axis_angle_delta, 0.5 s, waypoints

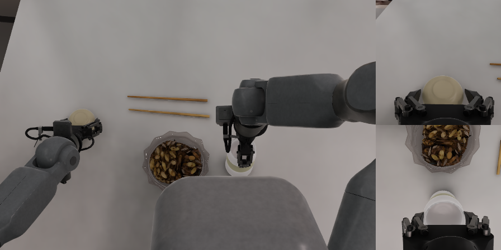R 450 -138 112, -1 0 -100, 100 0 -1, 75. L 590 310 31, 71 0 -70, 0 -100 0, 89. Camera -45 6 1373, 42 0 -91, -1 -100 0

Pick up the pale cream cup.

right position: 0.1 -0.2 0.0; rotation: -0.89 -0.35 0.29 0.5; gripper: 8.9
left position: 0.1 0.0 0.0; rotation: -0.44 0.86 -0.25 0.2; gripper: 3.5
